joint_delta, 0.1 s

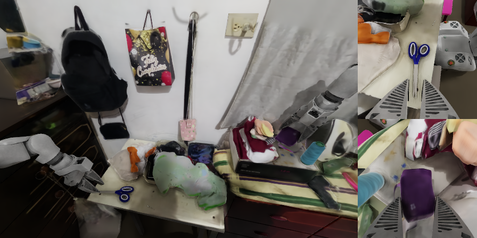R joints 33 -61 -86 -37 -17 58 61, 598 -534 279, 24 5 -97, 78 59 23, 84. L joints -2 72 85 -60 -18 -24 -61, 436 427 69, 3 -38 -92, -100 -1 -3, 33. Base. Camera 54 27 766, 81 0 -59, 0 -100 0

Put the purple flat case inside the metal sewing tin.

R503502494504502502499492 L500500500500500500500501 B500500500
